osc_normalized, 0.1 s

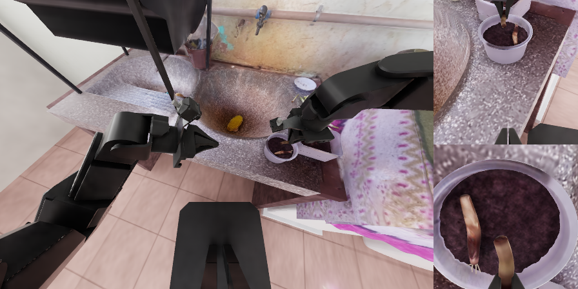R 417 -212 76, 2 0 -100, 100 9 2, 6. L 367 32 139, 16 -87 -47, -99 -17 -1, 1. Base. Camera 217 26 398, 50 0 -87, 0 -100 0

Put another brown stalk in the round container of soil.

[-0.009, 0.016, -0.013, 0.001, 0.006, -0.007, 0.93, 0.000, 0.000, 0.000, 0.000, 0.000, 0.000, 0.97, 0.000, 0.000, 0.000]
